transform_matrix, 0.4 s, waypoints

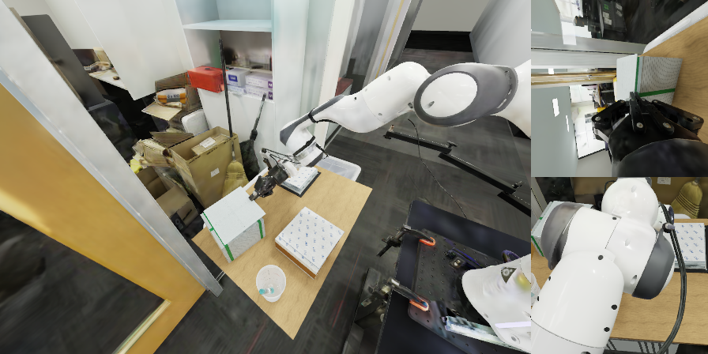R 724 74 179, 30 89 -34, -10 -33 -94, 5. Camera 389 406 753, 44 -56 -70, -81 -58 -5
matrix: 0.949 -0.102 0.299 0.724 -0.316 -0.329 0.890 0.074 0.008 -0.939 -0.344 0.179; gripper: 0.005

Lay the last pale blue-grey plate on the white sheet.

matrix: 0.823 -0.250 0.509 0.692 -0.567 -0.328 0.756 -0.032 -0.022 -0.911 -0.412 0.253; gripper: 0.000
